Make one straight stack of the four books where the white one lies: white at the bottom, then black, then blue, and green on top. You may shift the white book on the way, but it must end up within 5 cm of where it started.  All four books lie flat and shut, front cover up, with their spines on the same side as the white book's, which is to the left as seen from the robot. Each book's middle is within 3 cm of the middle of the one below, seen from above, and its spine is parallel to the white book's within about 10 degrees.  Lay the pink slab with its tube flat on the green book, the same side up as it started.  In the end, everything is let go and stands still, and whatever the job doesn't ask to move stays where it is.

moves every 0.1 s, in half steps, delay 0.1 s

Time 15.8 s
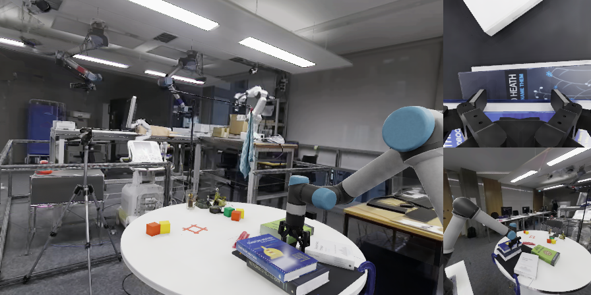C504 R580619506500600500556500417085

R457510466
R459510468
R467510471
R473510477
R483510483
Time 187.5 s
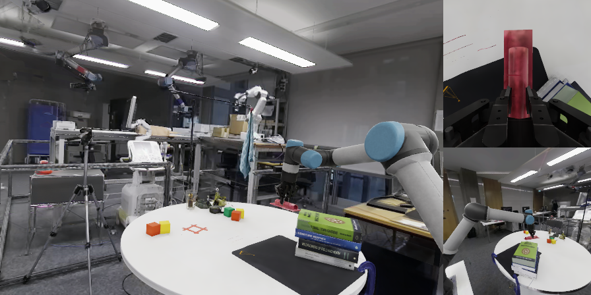C504 R585582559495599513593499538018

R646484446500434506490
R646486436502432508490
R641488428504432508490
R635492425506432510490
R625496421508436510490
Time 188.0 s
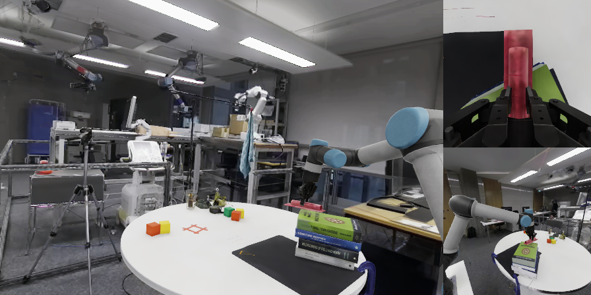C504 R609579550487599510572502569018

R611498422510440508490
R597502426510446508490
R581502433510452506490
R564504443508462506490
R544504458506472504490
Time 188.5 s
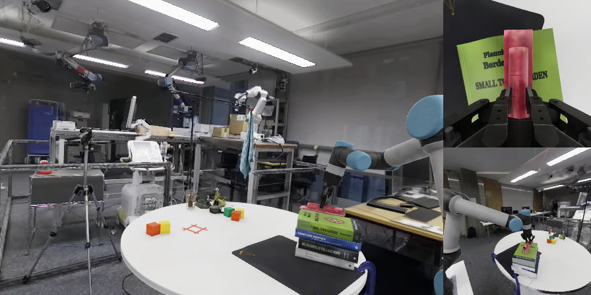C504 R623579540481598510552501586018

R529504473504482502490
R515504485504490502490
R508504492502494500490
R504502496
hold
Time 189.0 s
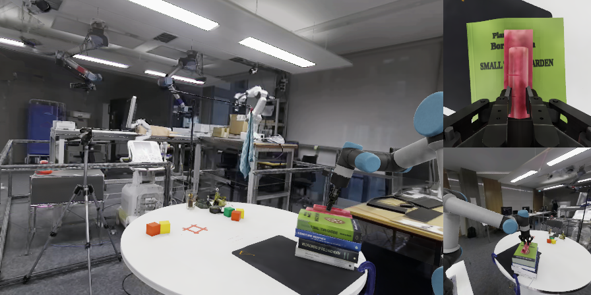C504 R627579535478597510543500590018

hold
hold
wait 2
R500512502
R500522502
R500532502
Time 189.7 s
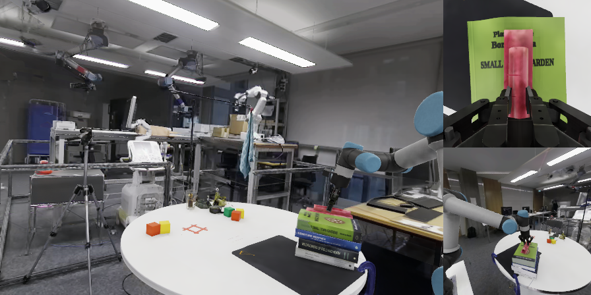C504 R628580535479597511542499591018

R500540500
R500540500
R500536500
R500532500
R500528500
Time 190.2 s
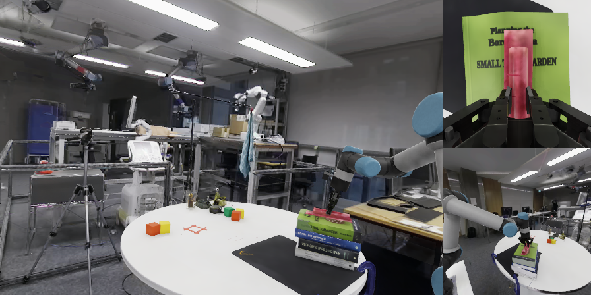C504 R628584535479597511542499591018

R500522500
R500518500
R500512500
R500510498
R500508498498500500540
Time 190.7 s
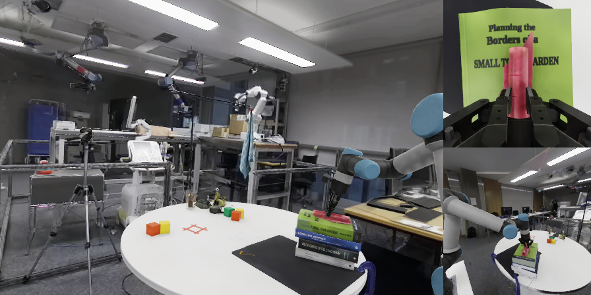C504 R628586535479597511542499591018

R500508498498500500540
R500508498498500500540
R500506500498500500540
R500504500500500500538
R500502500500500500523
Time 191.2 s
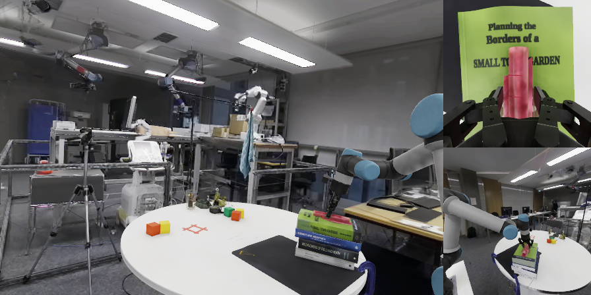C504 R628587535479597510542500591057

R498498500500500500508
R498498500500500502507
hold
hold
hold
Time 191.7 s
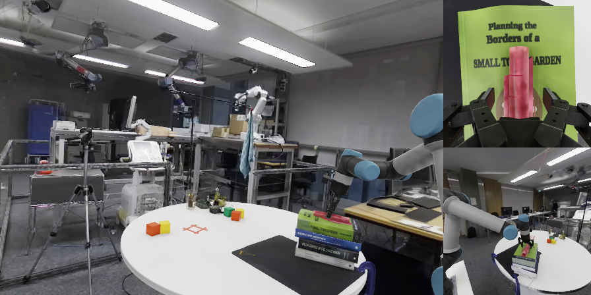C504 R627587535478597510542500591065

hold
hold
hold
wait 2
R502486500500500498520
R502474500500500498520
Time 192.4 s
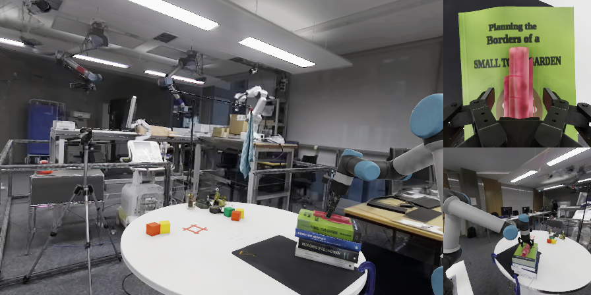C504 R627587535478597510542500591065

R502462500500500498520
R502454500502500500520
R502450500502500500507
R502446500
R502446502
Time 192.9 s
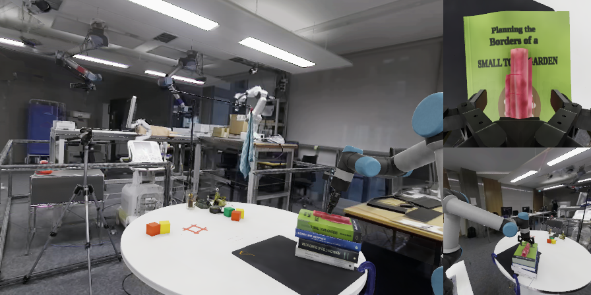C504 R628582535478597510542500591085

R502450502
R502450502
R502450502
R502448502
R502446500
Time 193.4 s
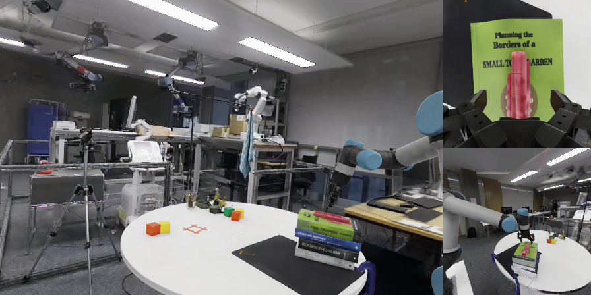C504 R628575535478597510542500591085

R502446500
R502444500
R502444500
R502450502
R502462502
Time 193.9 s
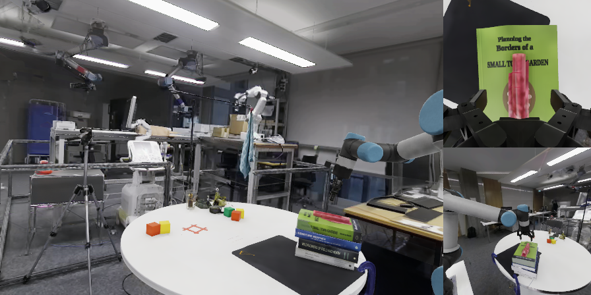C504 R628568534478597510542500591085

R502474502
R500484502
R500490502
R500492502
R500496500
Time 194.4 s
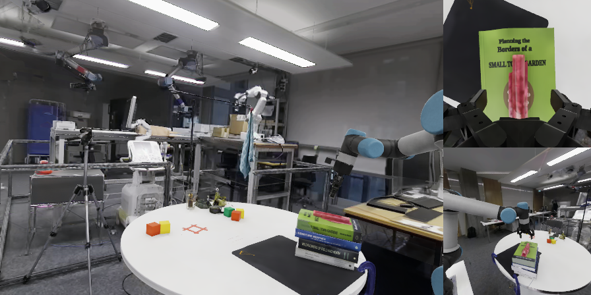C504 R629565535478597510542500591085

hold
hold
hold
hold
hold
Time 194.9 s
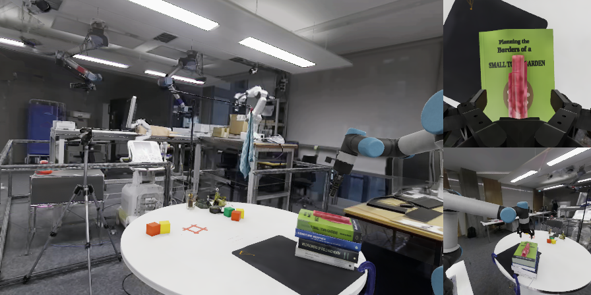C504 R629564535478597511542500591085

hold
hold
hold
hold
hold
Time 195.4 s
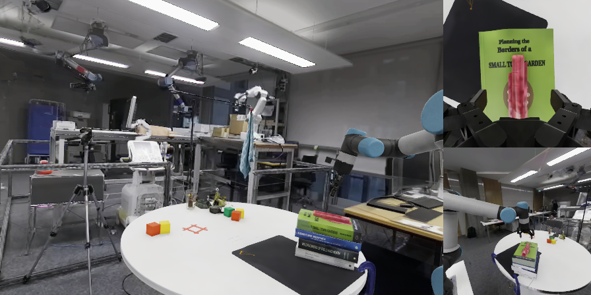C504 R629565535478597511542500591085

hold
hold
hold
hold
hold
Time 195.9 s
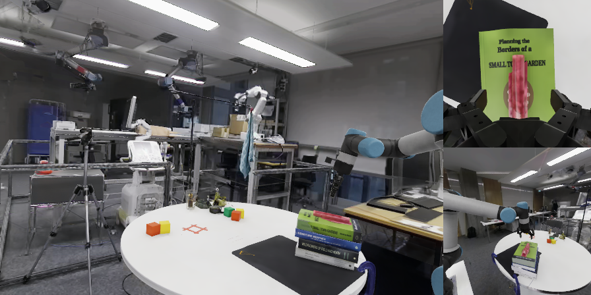C504 R629565535478597510542500591085

done
